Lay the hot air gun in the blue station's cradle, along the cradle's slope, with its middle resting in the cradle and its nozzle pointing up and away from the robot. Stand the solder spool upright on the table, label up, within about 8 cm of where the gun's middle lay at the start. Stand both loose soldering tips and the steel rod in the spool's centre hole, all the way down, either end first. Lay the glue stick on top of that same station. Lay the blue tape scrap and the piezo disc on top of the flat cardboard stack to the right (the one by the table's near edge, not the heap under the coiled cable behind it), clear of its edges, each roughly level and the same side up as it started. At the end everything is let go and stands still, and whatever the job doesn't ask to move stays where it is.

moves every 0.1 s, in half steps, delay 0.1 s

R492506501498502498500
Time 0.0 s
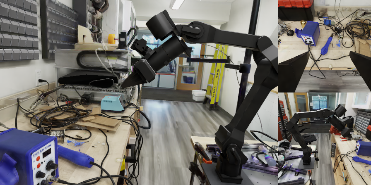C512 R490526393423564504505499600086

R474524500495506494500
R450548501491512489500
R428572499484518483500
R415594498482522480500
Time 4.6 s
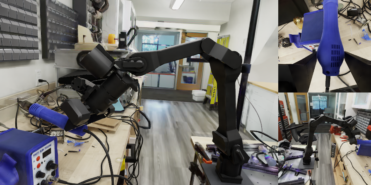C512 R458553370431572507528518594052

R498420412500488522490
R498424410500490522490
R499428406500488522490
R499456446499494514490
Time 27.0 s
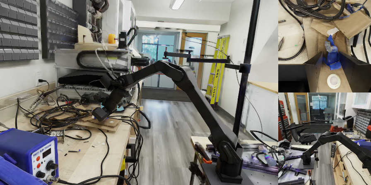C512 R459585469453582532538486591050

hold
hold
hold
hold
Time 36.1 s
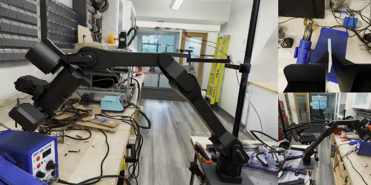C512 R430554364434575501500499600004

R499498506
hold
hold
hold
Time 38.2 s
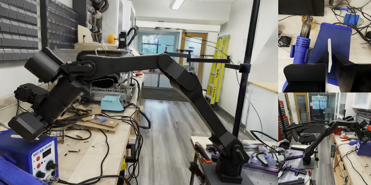C512 R430560364434575502501498600005

R500500500500500500515
hold
hold
hold
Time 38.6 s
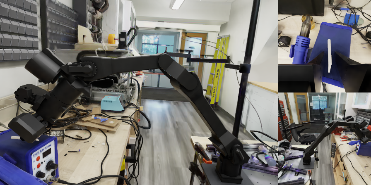C512 R430560364434575502501498600021

hold
R500480500
R500456500
R499428516501496508540
R501414532503490516540
R499416554506490518538
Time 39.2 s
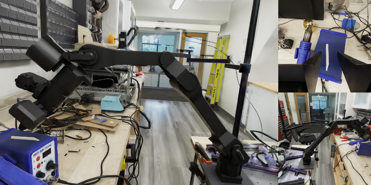C512 R429550366431573502500498600045

R500420562505490514517
R502452540503494508500
R501484514
R500504496
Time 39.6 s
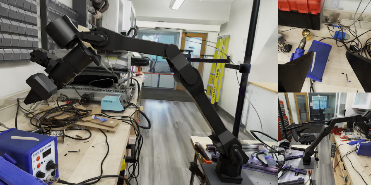C512 R429537376425567499494495600071

R500504498
hold
hold
R495512512502500500500
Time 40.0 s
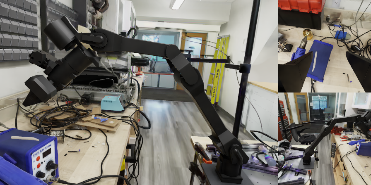C512 R429538375426567499494495600071

R482536544506494497500
R470574587508488497500
R469606625510482497500
R479628648512478499500
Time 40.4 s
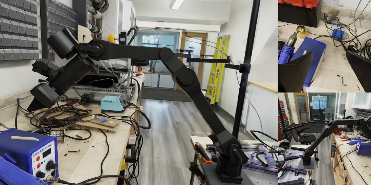C512 R425551391427568497488491599071

R497634661512478503500
R518628657512478505500
R533612638512482505500
R535586603511484505500
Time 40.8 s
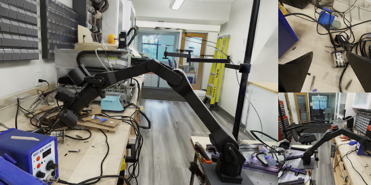C512 R428576422426567492474483595071

R526552562507490505500
R512520521502496504500
R500502502
R498500496
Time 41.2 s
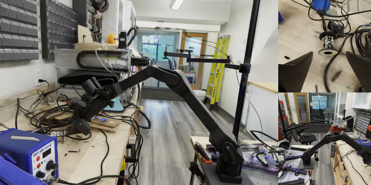C512 R431583429425565490470480593071

hold
hold
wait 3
R492504499
R484512495500498500500
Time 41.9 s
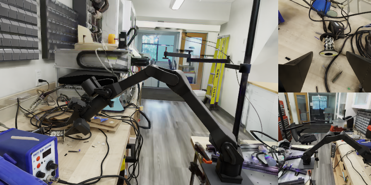C512 R430582430425565490470480593071

R482514496
R484514495
R488512497500498500500
R490516499
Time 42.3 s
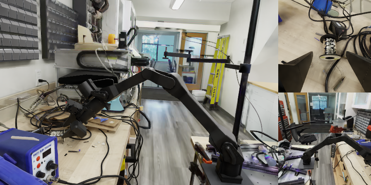C512 R427586429425565489469480593071

R494516503
R498518502
R498516504
R498516504
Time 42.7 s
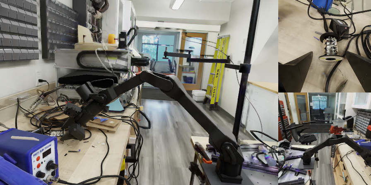C512 R426589429425565489469480593071

R500510500500498500460
R500502498500498500460
R500502500500500500460
R500500502500500500460
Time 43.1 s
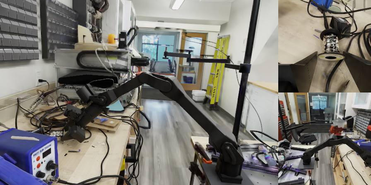C512 R426590429425565488468481593050

R500500498500500500460
R500498500500500500460
R501502490
R500502480
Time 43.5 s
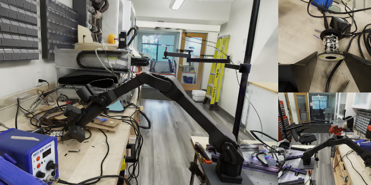C512 R426590429425565488468480593050

R500502474
R501500470
R501498472
R501498472
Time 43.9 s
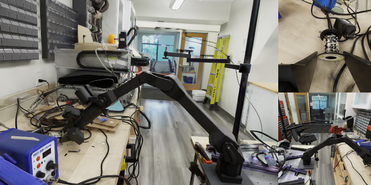C512 R426590425425565489468480593050

R501498470
R501496472
R500464482
R499432494
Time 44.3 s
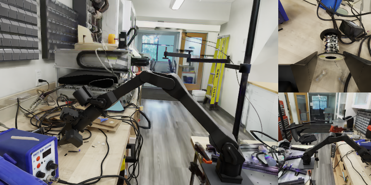C512 R427590419426566488468481593050

R505410488495502494490
R514402473491502491490
R512440477459532486490
R503476492428564484490
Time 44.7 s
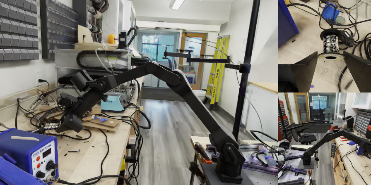C512 R428573415429569486473491596050

R498496500412582484490
R498498500412580486490
R498494502415578488490
R500494500412580486490
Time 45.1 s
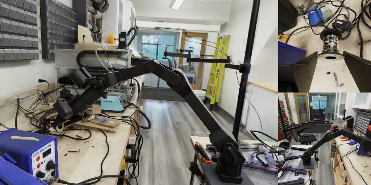C512 R428574415430570487532547582050

R500494498410580484490
R500494500412580486490
R498494498412580486490
R500498500412580484490
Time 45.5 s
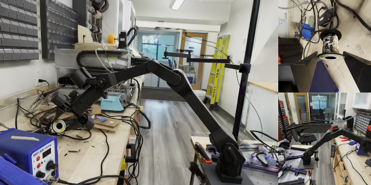C512 R428574414430570487569571514050

R500494502412580484490
R498494498412578486490
R498494498412580486490
R500498498412580484490
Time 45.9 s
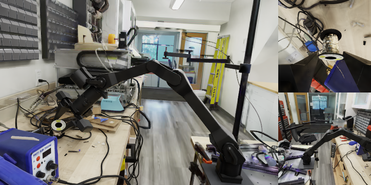C512 R428573414430570487564554445050

R500498498447548491490
R500496500482516498490
R500494498
R500494500
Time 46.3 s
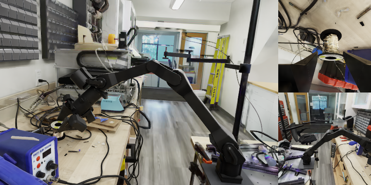C512 R428573414430571486546530416050

R498494498
R498496500
R500496500
hold
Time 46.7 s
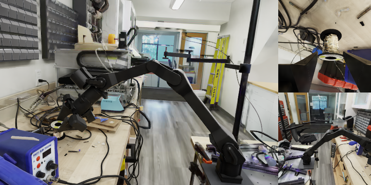C512 R428573414430570486546530416049

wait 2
R503502490498502498490
R515512463487508493490
R528522435477516486490
R541532416470522479490
R548532413470522479490
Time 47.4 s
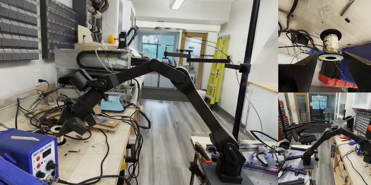C512 R432575405434573484541518411049

R548528427474520480490
R532520453483514488490
R512508483493506495490
hold
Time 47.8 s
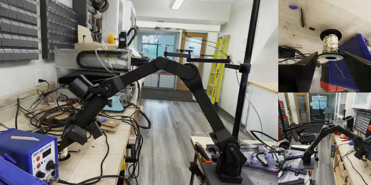C512 R440580392440578481530500405049

R500498504
hold
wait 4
R500504502502502502490
R500512502506504503490
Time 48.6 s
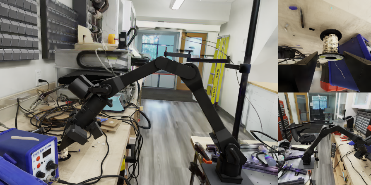C512 R440580393440578481530500405049

R500516504506506503490
R500514500504506504490
R500516500
R500522500
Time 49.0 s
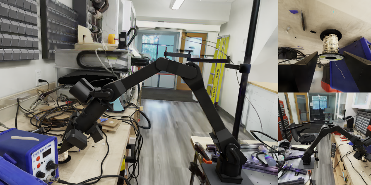C512 R440582393438577486527505404049

R500514500500500500520
R502508500500500500520
R502502500500500500519
hold
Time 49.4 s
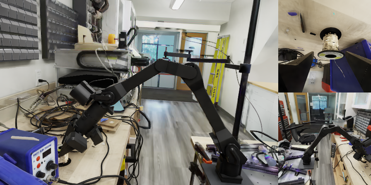C512 R440584393436576487527505404069

R502506500
R502506500
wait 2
R500478500
R500454498
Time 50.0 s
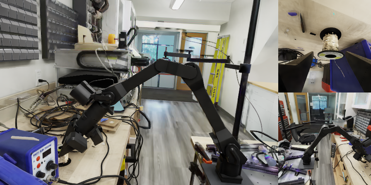C512 R440584393437577486527505404069

R505426516498514500460
R511412531494528501460
R508442525526486504462
R503478508563438508483
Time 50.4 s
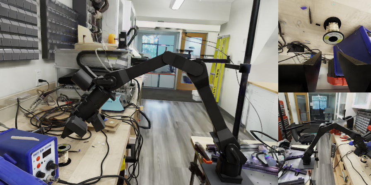C512 R441569397436576493519507402011

R500500500581410509505
R500502498581410509500
R498498500579412509500
R498498500579412509500
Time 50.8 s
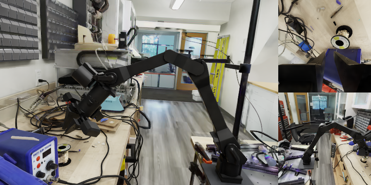C512 R441570397436577493569553451017

R500500500581412511500
R500500500581412511500
R500500502579412509500
R498496500579412509500
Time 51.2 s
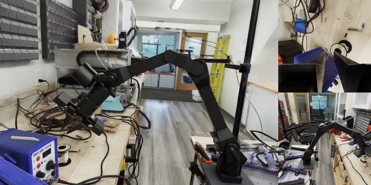C512 R442570397436576493571563532017

R500500500581412509500
R500500500581412509500
R500502500549448504500
R498500500516482503500
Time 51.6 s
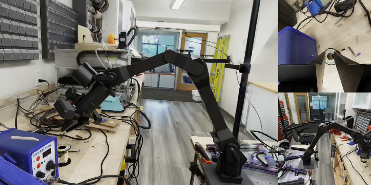C512 R442570398436576493532535588017

hold
hold
hold
hold
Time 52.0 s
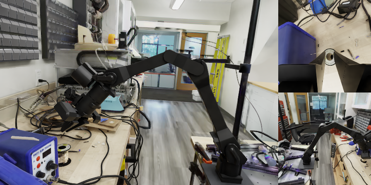C512 R441570398435576493534537587017

R501504506502498500500
R503516512512490501500
R506532526522480502500
R511546531532472501500
R513554537536468501500
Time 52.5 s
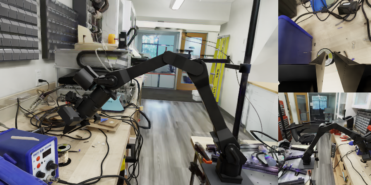C512 R443575402435576495523525594017

R517556537538468501500
R519550532534470501500
R516540527528476501500
R512526517518484500500
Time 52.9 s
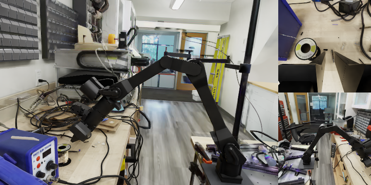C512 R446585409435576499501502600017

R505510506506494499500
hold
hold
hold
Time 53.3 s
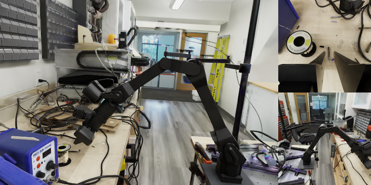C512 R447586410436576500499500600017

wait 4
R500506500
R500512500500498502500
R502520500
R502522500500496500500
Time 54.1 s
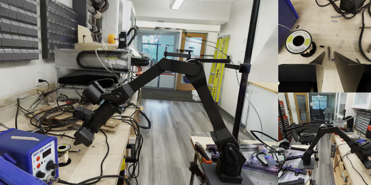C512 R447588410435576499498500600017

R502522500
R504522500
R502522500
R500522498
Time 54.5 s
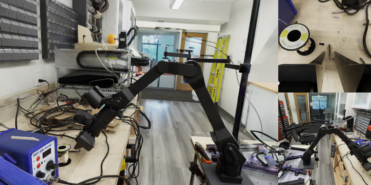C512 R447591410435576498497500600017

R500522498
R500522500
R502514500500498498482
R502506500502498498482
